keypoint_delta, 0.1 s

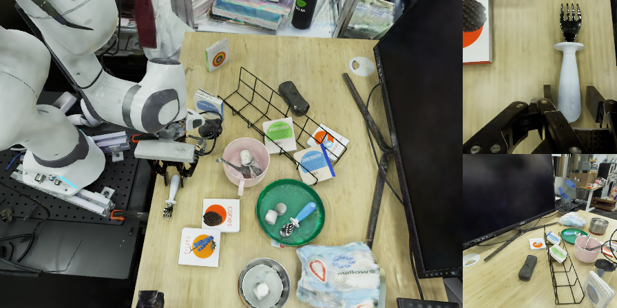R -158 779 314, -5 88 -47, -100 0 10, 41. Camera 797, 0 89 46, 100 0 0

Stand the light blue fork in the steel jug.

R498501499461500505541500497
